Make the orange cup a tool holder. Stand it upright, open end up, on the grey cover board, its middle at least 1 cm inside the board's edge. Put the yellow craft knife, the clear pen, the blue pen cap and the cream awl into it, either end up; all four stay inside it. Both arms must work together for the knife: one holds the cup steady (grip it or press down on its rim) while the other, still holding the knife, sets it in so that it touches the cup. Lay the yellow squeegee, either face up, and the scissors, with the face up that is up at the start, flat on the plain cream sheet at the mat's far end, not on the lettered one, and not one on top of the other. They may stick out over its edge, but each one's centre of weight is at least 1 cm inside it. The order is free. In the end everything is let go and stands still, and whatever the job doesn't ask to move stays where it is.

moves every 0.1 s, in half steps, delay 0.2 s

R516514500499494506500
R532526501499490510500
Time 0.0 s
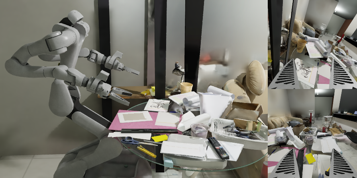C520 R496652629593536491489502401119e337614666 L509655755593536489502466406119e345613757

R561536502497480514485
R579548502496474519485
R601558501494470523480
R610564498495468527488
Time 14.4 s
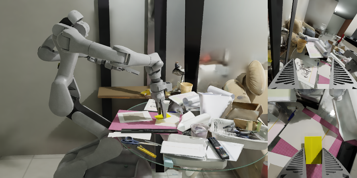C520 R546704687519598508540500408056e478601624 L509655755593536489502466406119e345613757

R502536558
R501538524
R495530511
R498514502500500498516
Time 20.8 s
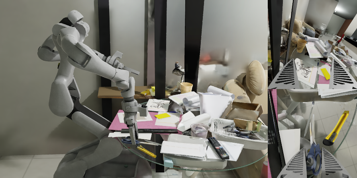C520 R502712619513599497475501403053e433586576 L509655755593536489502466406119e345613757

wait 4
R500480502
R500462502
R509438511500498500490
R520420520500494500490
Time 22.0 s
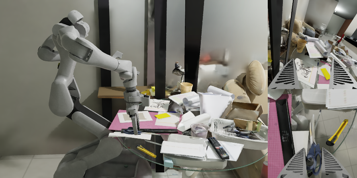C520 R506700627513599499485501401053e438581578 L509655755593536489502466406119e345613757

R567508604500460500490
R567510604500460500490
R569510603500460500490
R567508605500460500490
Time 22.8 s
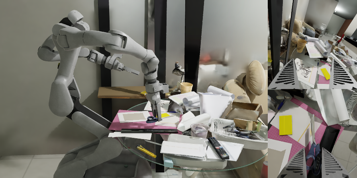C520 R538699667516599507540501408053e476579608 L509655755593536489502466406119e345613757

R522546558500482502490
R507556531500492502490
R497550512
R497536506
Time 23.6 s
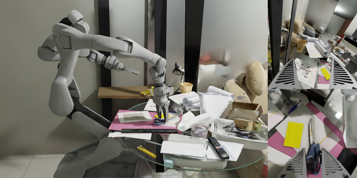C520 R547710681514599510556500417058e482590627 L509655755593536489502466406119e345613757

R497504506
R497504506
R498502504
hold
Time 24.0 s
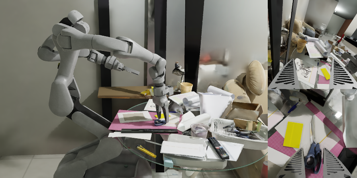C520 R547710681514599509556500417066e482590627 L509655755593536489502466406119e345613757

hold
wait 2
R500480502 L519506506502500502500
R500462502 L537512510504500502500
R497434486502488498500 L568518515508500501500e568594551
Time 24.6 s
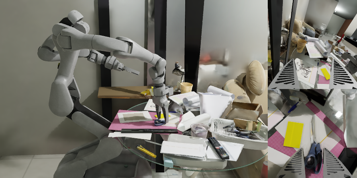C520 R546710682514599510555501417066e482588625 L510656756593537490503466406119e348617759

R493418475504478498500 L587528521512498503500e594610567
R487434453510462495500 L608528517514502503500
R480456440512448495500e460466404 L621528523514502503500
R468470429512444497500e449476401 L628526527514500503500
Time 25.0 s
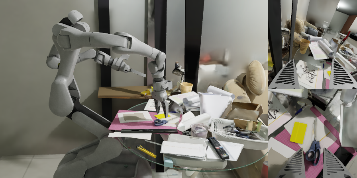C520 R545699679513598514565502424066e481582619 L523661761592540494505473404119e361631766

R467472433514444497500 L628528531516498502500
R467472431514442495500 L626530533516498502500e643548539
R469468435515440494500 L626530533517500504500e639532538
R471468435515440494500 L624530531517500504500
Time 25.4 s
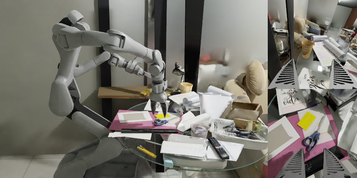C520 R538694666507596527590505458066e472577602 L547669767590543499507483402119e389649772

R471470431513442493500 L624528533516498502500
R465478417503442492500 L610524531514498503500
R458484408495442490500e458508466 L596516530512498501500
R449494401482444486500e452496463 L571508523510498501500
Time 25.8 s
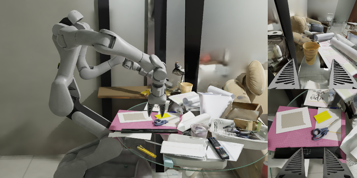C520 R531689653497593536600503501066e462575590 L570678772588547504507494400119e413653778

R439508394474450483500 L550504517508498499500
R433508400466456481500 L527498509
R442504404461462476500 L511496505
R444506405459464474500 L502496504
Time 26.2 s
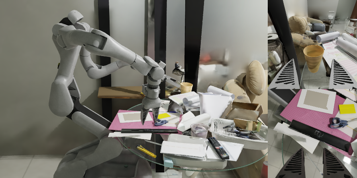C520 R519691631494598519592498540066e451573583 L582681776588547507508500400119e426652780

R448504409461466474500e406504466 L502498504
R467518435472474481495e431516477
R477536456483484488495
R491540475491494493492
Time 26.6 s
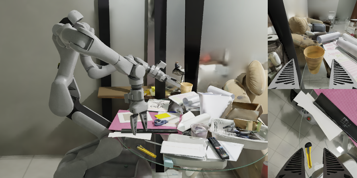C520 R507695610509599490577499564065e437571577 L583680776588547508509500400119e427652780

R495538492498500498495
R500522496
R504506496
R506500497
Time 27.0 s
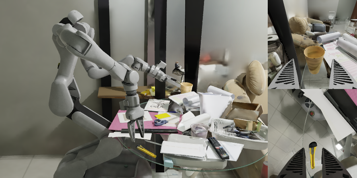C520 R505702606513598485574500567057e433573576 L583680776588547508509500400119e427652780

R506498495
R506498495
R504498498
R504498498
hold
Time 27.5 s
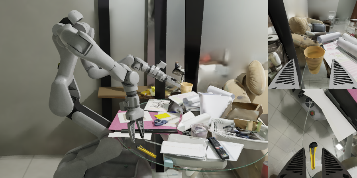C520 R505702606514598484574500567057e434574576 L583680776588547508509500400119e427652780

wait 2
L514508501
L530516501498502500500
L548524499
L560530500
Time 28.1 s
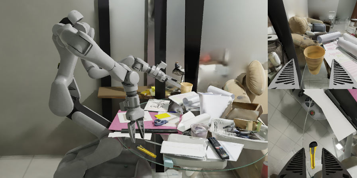C520 R505702605514598484574500567057e434574576 L586682777588547508508500400119e429651780

L560528498500502500500
L556524500
L544516501
L532510501
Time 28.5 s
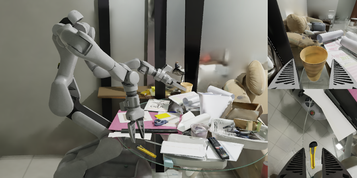C520 R505702605514598484574500567057e434574576 L597689777588547507508500400119e438649780

L516504498500502500460
L506500497500502500460
L502500498500500500460
L500500498500500500460
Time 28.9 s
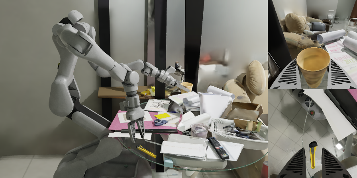C520 R506702605514598484574500567057e434574576 L601690777588547506507500400103e442648780

L500498498500500500460
hold
hold
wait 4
L490484499
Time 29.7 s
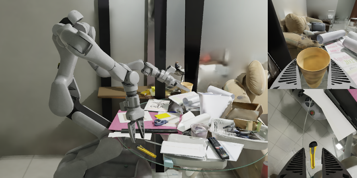C520 R506702605514598484574500567057e434574576 L601690777588547506507500400102e442648780

L480466498
L449458497498504500490
L423458494498510500490
L391476495500516502490
L371494496500520502490
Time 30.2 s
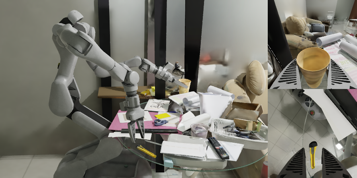C520 R506702605514598484574500567057e434574576 L595682776589546505505500400102e436649782

L362508492500522502490
L362510488500522504490
L368504468500524502490
L372502449500528502490
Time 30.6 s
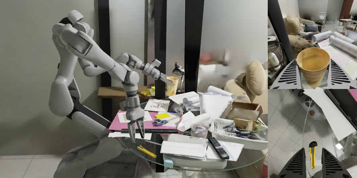C520 R506702605514598484574500567057e434573576 L567678775588547491490500400102e411647791

L385506424500530502490
L400508406500532500490
L418508390500532500490
L430508385500532502490
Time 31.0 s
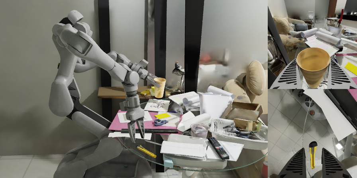C520 R506702605514598484574500567057e434573576 L547678764585547476473500404102e393641796

L439504384500532500490
L444502385500530498490
L443502383500530500490
L443502383500532500490
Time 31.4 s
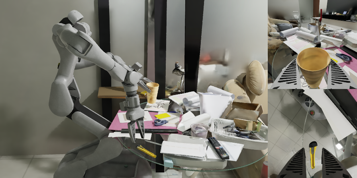C520 R506702605514598484574500567057e434573576 L534680740577547458452500412102e387636800

L444500385502532498490
L444500385502530498490
L448500389500530498490
L455500396500528498490
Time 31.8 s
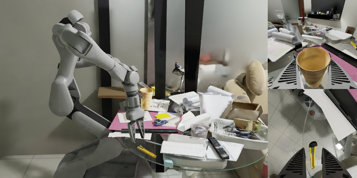C520 R506702605514598484574500567057e434573576 L520681712565548440432499426102e391635804

L473520432500518498490
L486538465500510498490
L497538488
L500528498
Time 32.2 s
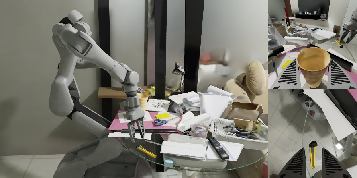C520 R506702605514598484574500567057e434573576 L513684697556547432423499436102e396636805

L500514500500502500519
L500504498500502500519
L500500500500500500518
hold
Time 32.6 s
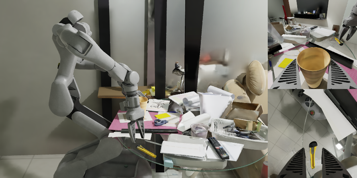C520 R506702605514598484574500567057e434573576 L513689697556547431422500437109e397636804

hold
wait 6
L493484509
L484466518
L469448527
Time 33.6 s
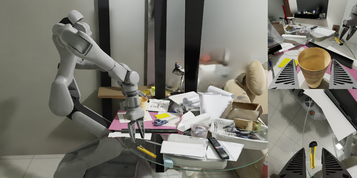C520 R506702605514598484574500567057e434573576 L513688697556547431423500437119e396636805

L461436534
L466432542500496502495
L475434549500492502495
L524464560498472502472
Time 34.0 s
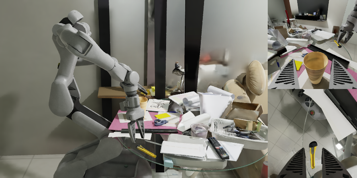C520 R506702605514598484574500567057e434573576 L509676705557546432423501436118e390631807

L574494569498454502476
L600510572498448502468
L612512569500448500478
L612540547500456500475
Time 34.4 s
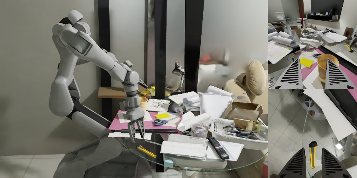C520 R506702605514598484574500567057e434573576 L517671718571547447440500420081e384632802

L609560523500464498487
L603576503500470498485
L600578491498476498491
L595580488498478498486
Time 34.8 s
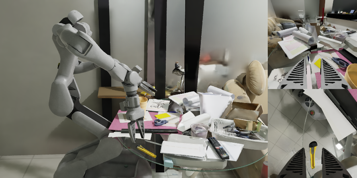C520 R506702605514598484574500567057e434573576 L538682726583548471466501406046e393645788

L593580486500480496491
L581564485498486496494
L567550489498492498500
L551532491
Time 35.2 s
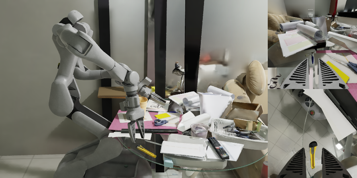C520 R506702605514598484574500567057e434573576 L557702723586548484481500402029e407653775

L539522492
L524508495
L512498497
L504494496
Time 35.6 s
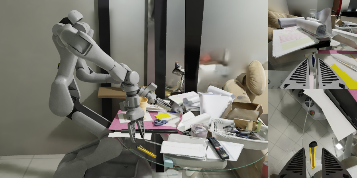C520 R506702605514598484574500567057e434573576 L564708722587548485483500401028e414654772

L504494496
L504496498
L504496498
L502496498
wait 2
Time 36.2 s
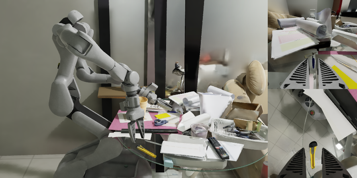C520 R506702605514598484574500567057e434573576 L564707722587547485483500401028e415654772

L502504500500500500484
L504508500500502500484
L504510500500502500494
L506510501
L506510501
L504510502
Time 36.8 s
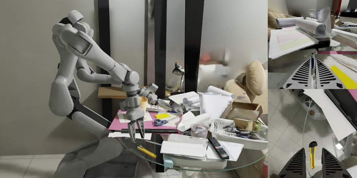C520 R506702605514598484574500567057e434573576 L565709721587547484482500402011e415654772

L502510502
L500510502
L500508502
L500506502
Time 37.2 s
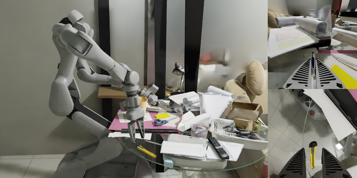C520 R506702605514598484574500567057e434573576 L566711722587547484482500402011e416654772

L500506502
L500506502
L500508502
L500508500
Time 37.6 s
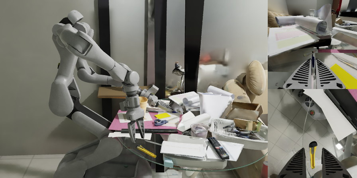C520 R506702605514598484574500567057e434573576 L566711722587547484482500402011e416654772

L498508500
L498510502
L500500500
hold
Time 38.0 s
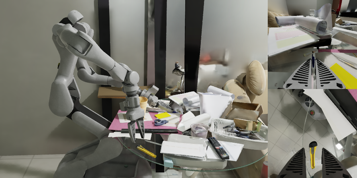C520 R506702605514598484574500567057e434573576 L566712722587546484482500402011e417654772

hold
L498504500
L498504502500500500489
L498504502500500500489
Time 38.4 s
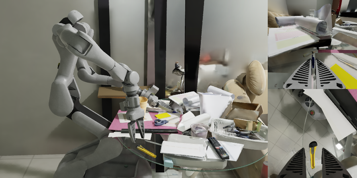C520 R506702605514598484574500567057e434573576 L566711721587546484482500402011e417654772

hold
hold
hold
hold
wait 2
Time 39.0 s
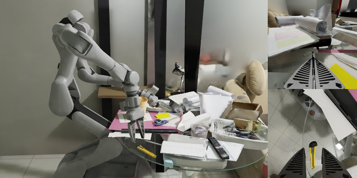C520 R506702605514598484574500567057e434573576 L566712721587546484482500402004e417654772

hold
L496482500
L494460501
L465444508
L437440515
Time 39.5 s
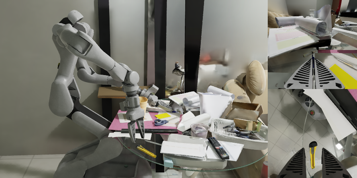C520 R506702605514598484574500567057e434573576 L566709721587546484482500402004e415654772

L425424514
L427404512
L434402499507522507496
L438410486513544513496
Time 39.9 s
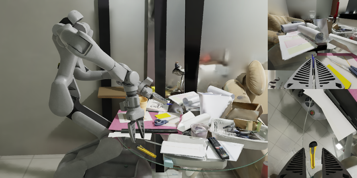C520 R506702605514598484574500567057e434573576 L553691724587546484482500402004e407652778

L456432479522558514496
L469450473524562514496
L478456478523562512496
L480454480523562512496
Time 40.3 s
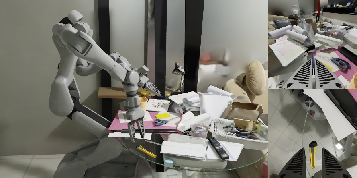C520 R506702605514598484574500567057e434573576 L543680719573557462451505413004e413646792

L482458484523560512496
L487458487525560511497
L491454489525560511497
L501444492523560508497
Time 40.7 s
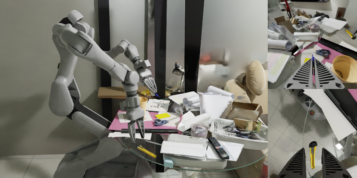C520 R506702605514598484574500567057e434573576 L533674711538573443413506451004e443623811

L503440492521560504497
L503438490520558502497
L490448483520560498497e589398466
L473460475517562494497e576416460
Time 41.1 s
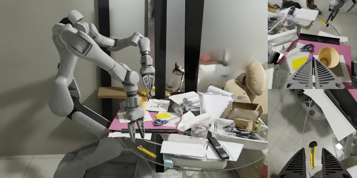C520 R506702605514598484574500567057e434573576 L525670708502584446400499495004e466599813

L471468475515556488497
L463482476511548489497
L464494480507536493497
L478492486506526495497e524456481
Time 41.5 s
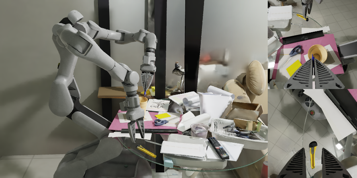C520 R506702605514598484574500567057e434573576 L517667705486590458404499530004e478587807

L491490489504514496497e515468488
L507484491499504494497
L501492494
L500498496
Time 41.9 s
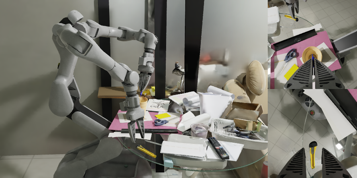C520 R506702605514598484574500567057e434573576 L513667703483591463410500544004e482581803

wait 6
L497516494510500497497
L495534486517500492497
L494550477527502485497
L495562472534502482497e563472395
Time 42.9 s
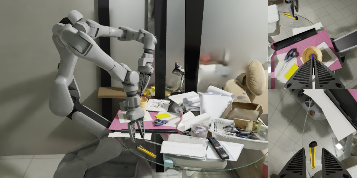C520 R506702605514598484574500567057e434573576 L512670702484593467410500544004e484580800

L495560470532502483497e560466383
L509550475530500481497
L508552483523500486497
L504550485515502490497
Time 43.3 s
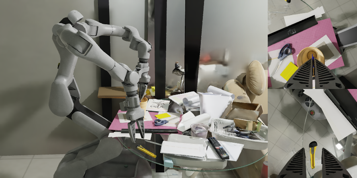C520 R506702605514598484574500567057e434573576 L510684699494599490410499544004e494578783

L505542491507502493497e510496457
L501534494e503492476
L508512497500500498514
L504502498500500500509
